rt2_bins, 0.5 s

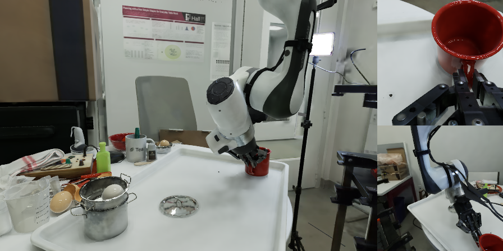R 430 -244 59, -15 -69 -71, -98 18 3, 13. Camera 345 485 323, 38 -90 -20, -92 -39 1

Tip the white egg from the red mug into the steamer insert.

0 129 129 128 128 128 128 255
